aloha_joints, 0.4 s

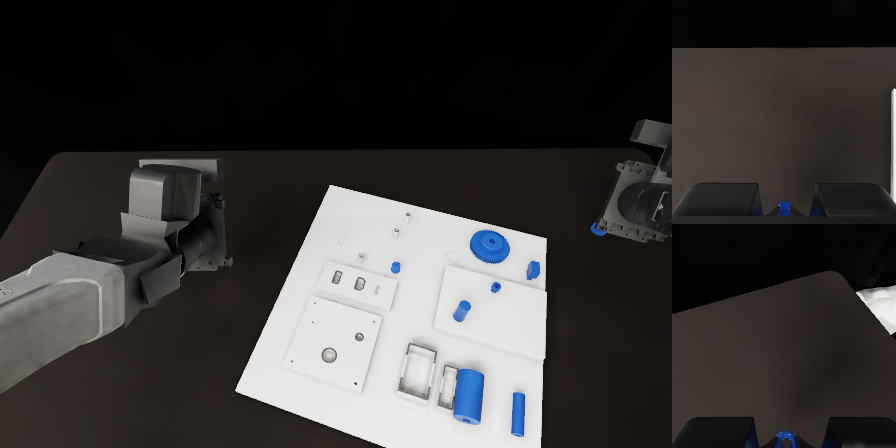R joints -20 129 101 -14 2 1, 546 -455 56, 69 -28 -67, -37 -93 1, 12. L joints -14 116 77 -3 -10 -9, 507 148 49, 76 -1 -65, -1 -100 1, 7. Camera 175 -36 559, 59 0 -80, 0 -100 -1
[-0.246, 2.020, 1.349, -0.052, -0.170, -0.155, 0.10, -0.351, 2.259, 1.771, -0.250, 0.028, 0.010, 0.17]

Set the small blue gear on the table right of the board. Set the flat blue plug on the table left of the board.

[-0.246, 2.056, 1.300, 0.027, -0.176, -0.161, 0.00, -0.356, 2.298, 1.734, -0.177, 0.012, 0.000, 0.00]
